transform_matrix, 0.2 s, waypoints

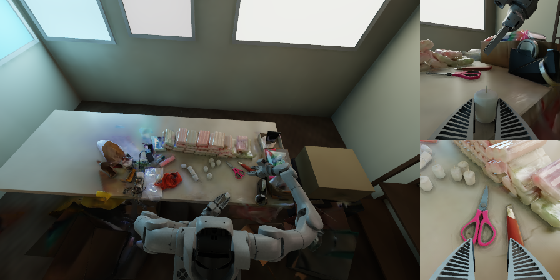R 590 -287 97, 38 49 -78, 79 -62 0, 56. L 392 -107 25, 73 -67 -15, -68 -74 0, 35. Camera -114 29 1327, 63 1 -78, 6 -100 3
right matrix: 0.485 0.786 0.383 0.590 0.615 -0.618 0.490 -0.287 0.622 -0.002 -0.783 0.097; gripper: 0.056
left matrix: 0.112 -0.675 0.729 0.392 -0.098 -0.738 -0.668 -0.107 0.989 0.003 -0.149 0.025; gripper: 0.035

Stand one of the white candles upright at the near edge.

right matrix: 0.485 0.786 0.383 0.591 0.615 -0.618 0.490 -0.288 0.622 -0.002 -0.783 0.097; gripper: 0.058
left matrix: 0.119 -0.674 0.729 0.393 -0.096 -0.738 -0.667 -0.108 0.988 0.009 -0.153 0.026; gripper: 0.054
